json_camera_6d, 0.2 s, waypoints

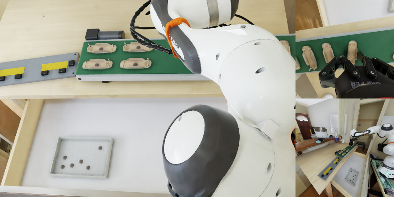R 163 -140 972, 16 50 85, -96 -13 26, 48. Camera 848, -17 -49 -85
{"arm": {"position": [0.163, -0.140, 0.972], "rotation": [-0.243, 0.854, -0.459, -0.956, -0.130, 0.263], "gripper": 0.048}}

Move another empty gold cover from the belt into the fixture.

{"arm": {"position": [0.163, -0.140, 0.973], "rotation": [-0.232, 0.861, -0.453, -0.958, -0.121, 0.261], "gripper": 0.015}}
